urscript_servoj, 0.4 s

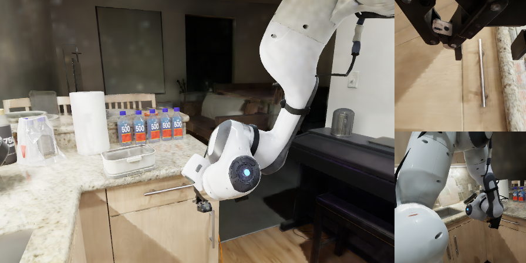R joints -6 26 21 -129 -147 141 67, 630 132 -6, 85 -7 -52, 51 -5 86, 67. Camera 1 427 358, 87 -43 -24, -45 -89 -1
servoj([-0.1001, 0.4515, 0.3655, -2.2502, -2.5626, 2.4689, 1.1622])
rq_move(61)

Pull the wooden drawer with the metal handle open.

servoj([-0.0730, 0.6850, 0.3489, -1.9759, -2.5546, 2.4639, 1.0623])
rq_move(106)
